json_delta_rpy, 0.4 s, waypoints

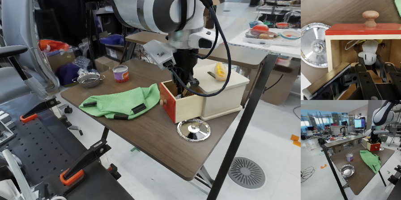R 660 -88 61, 0 0 -100, 40 92 0, 24. Camera 275 -385 393, 53 62 -58, 73 -68 -6

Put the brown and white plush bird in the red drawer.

{"arm": {"position": {"x": 1.7, "y": -1.0, "z": -3.2}, "rotation": {"roll": -0.3, "pitch": -0.1, "yaw": 0.2}, "grip": 0.00}}
